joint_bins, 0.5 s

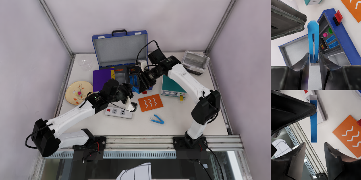R joints 33 100 98 -62 -36 -4, 254 -20 229, -3 69 -72, 71 -49 -50, 35. L joints -45 66 48 -13 12 91, 267 45 215, 46 -73 -50, -36 37 -86, 16. Camera -179 -3 962, 50 3 -86, 0 -100 -3

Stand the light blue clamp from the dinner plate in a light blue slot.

133 130 123 138 130 132 103 128 128 128 128 128 128 0
